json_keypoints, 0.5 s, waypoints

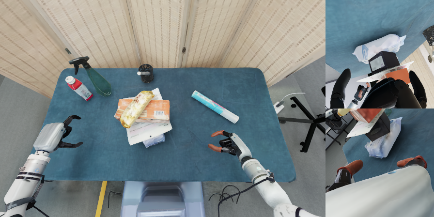R 349 -230 175, 32 88 -35, 66 -47 -58, 61, tips 18 77 134, 17 133 148, 1 78 88, -14 83 75, -29 89 63. L 401 334 202, 29 -71 -64, 95 11 31, 94, tips 35 71 136, 45 152 142, 46 79 85, 56 80 67, 67 77 50. Camera 257 -28 761, 39 1 -92, -2 -100 -2
{"right": {"points": [310.5, -336.0, 217.3, 321.6, -211.2, 198.5, 375.5, -249.6, 151.2], "thumb": [18.1, 76.6, 134.3], "index": [17.2, 132.9, 147.6], "middle": [0.7, 78.5, 87.6], "ring": [-13.5, 83.1, 75.3], "little": [-28.9, 89.0, 63.1]}, "left": {"points": [367.0, 418.9, 279.2, 455.3, 339.7, 219.5, 347.4, 327.7, 184.6], "thumb": [34.6, 71.1, 135.9], "index": [44.6, 151.6, 142.2], "middle": [45.8, 79.3, 85.4], "ring": [55.6, 79.8, 67.4], "little": [66.8, 77.4, 50.0]}}

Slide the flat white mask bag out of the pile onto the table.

{"right": {"points": [320.0, -242.7, 194.5, 359.0, -124.5, 202.1, 377.1, -146.2, 139.9], "thumb": [17.9, 79.8, 131.8], "index": [16.3, 128.9, 147.5]}, "left": {"points": [451.0, 357.2, 281.5, 526.3, 270.3, 215.0, 413.8, 257.1, 202.4]}}
